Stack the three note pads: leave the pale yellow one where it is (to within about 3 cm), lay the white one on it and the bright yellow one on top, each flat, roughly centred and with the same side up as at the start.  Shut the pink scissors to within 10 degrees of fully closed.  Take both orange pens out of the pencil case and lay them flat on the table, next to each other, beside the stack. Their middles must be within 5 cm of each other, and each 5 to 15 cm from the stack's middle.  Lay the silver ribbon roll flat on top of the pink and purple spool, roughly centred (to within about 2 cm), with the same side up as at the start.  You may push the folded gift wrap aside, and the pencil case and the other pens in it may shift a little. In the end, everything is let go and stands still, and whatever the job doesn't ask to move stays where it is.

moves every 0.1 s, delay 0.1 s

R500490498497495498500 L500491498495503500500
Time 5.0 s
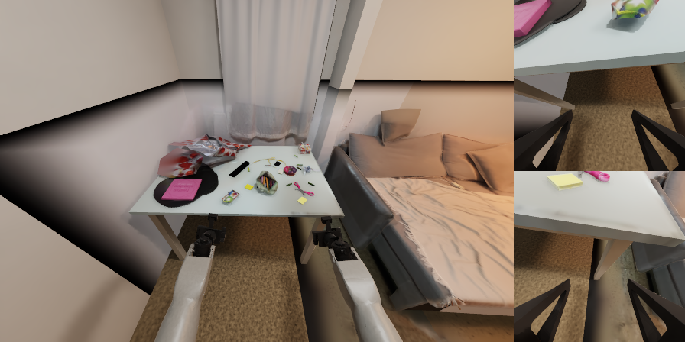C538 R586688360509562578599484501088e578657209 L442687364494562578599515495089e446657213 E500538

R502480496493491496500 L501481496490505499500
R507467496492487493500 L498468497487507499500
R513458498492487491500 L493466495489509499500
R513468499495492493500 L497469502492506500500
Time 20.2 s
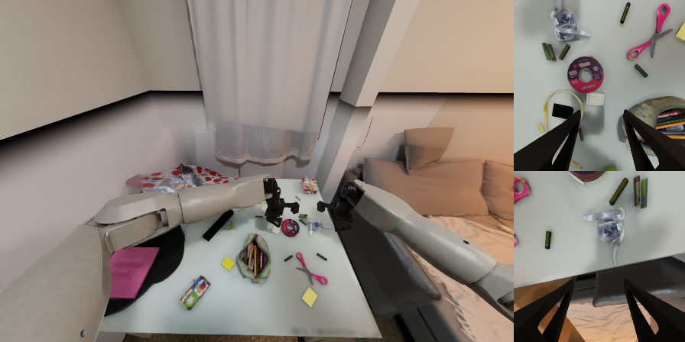C538 R593659352499600500527501596077e644606257 L527657355529595490468500405064e421588303 E500538

L500511503500502500500
L500523506500503500500
L499530506500503500500
L500528501499503500500e510520495
L501522501e509518495
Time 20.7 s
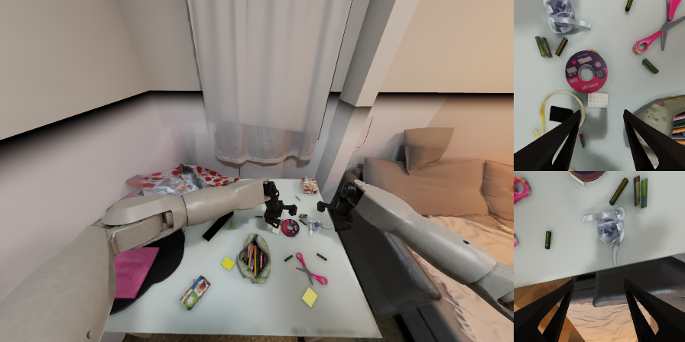C538 R593659352499600500527501596077e644606257 L526665357529595490465501406064e423590303 E500538

L502515500499502500500
L502512499
L502508502
L501507503501501500500
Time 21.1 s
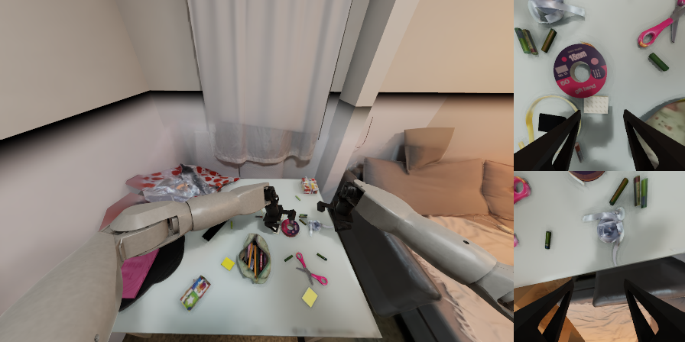C538 R593659352499600500527501596077e644606257 L526671357528595488463499407064e425595301 E500538

L501507503e504509496
L501507501500502500500e504510496
L501510498
L501510498
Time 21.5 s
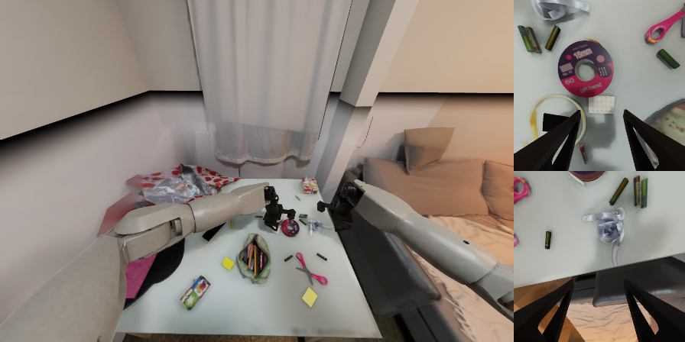C538 R593659352499600500527501596077e644606257 L526673359528595490462501408064e427597301 E500538

L501505500
hold
hold
hold
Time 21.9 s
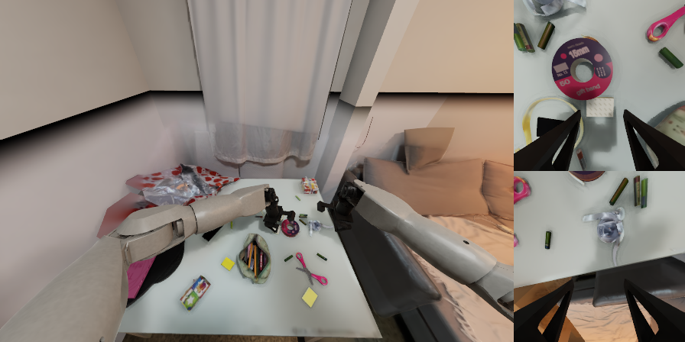C538 R593659352499600500527501596077e644606257 L526675359528595488461500408064e428599301 E500538

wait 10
L500506500
L499511501
L500512500
L500510498
L501506500
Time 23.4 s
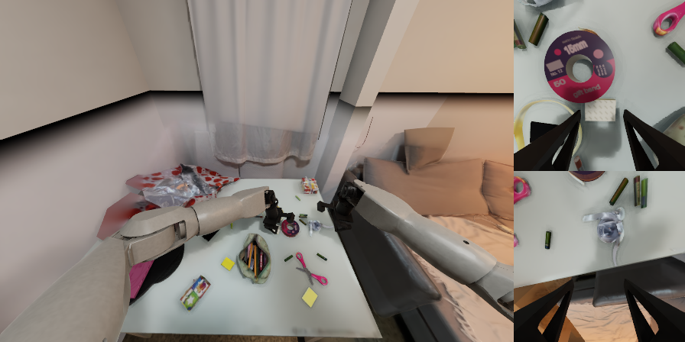C538 R593659352499600500527501596077e644606257 L526679359528595488461500408064e429600300 E500538

L501505501
L501505501
L501506500
L500507500e503508496
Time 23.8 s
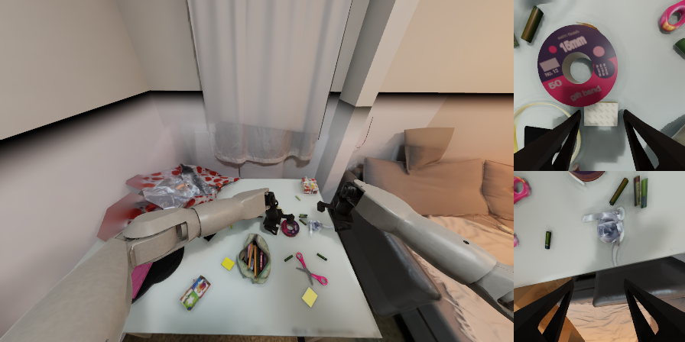C538 R593659352499600500527501596077e644606257 L526682359528595488461500408064e430601300 E500538

L500504500e502507496
L500504498
L500502498
L500502498
